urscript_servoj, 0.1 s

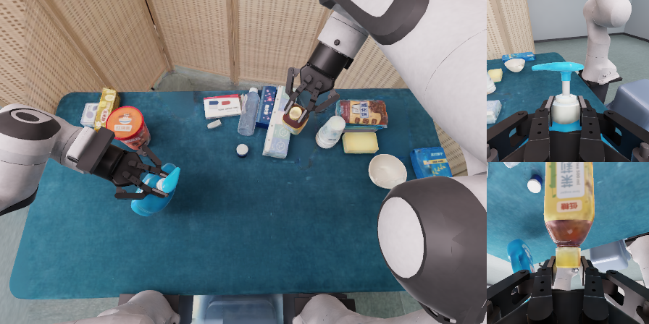R joints 3 18 -3 -96 26 79 -16, 496 -135 304, -53 41 -74, -55 -83 -7, 28. L joints 9 -7 13 -145 -45 83 103, 312 172 271, -30 -89 -35, -95 31 1, 28. Camera 147 -11 849, 37 0 -93, 2 -100 1
servoj([0.0442, 0.3089, -0.0473, -1.6735, 0.4472, 1.3716, -0.2746]) # right
rq_move(170) # right
servoj([0.1606, -0.1159, 0.2193, -2.5324, -0.7905, 1.4464, 1.7961]) # left
rq_move(171) # left

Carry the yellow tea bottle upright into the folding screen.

servoj([0.0430, 0.2353, -0.0351, -1.7775, 0.5413, 1.3498, -0.2075]) # right
rq_move(254) # right
servoj([0.2102, 0.0395, 0.2813, -2.3942, -0.7167, 1.2395, 1.8836]) # left
rq_move(255) # left
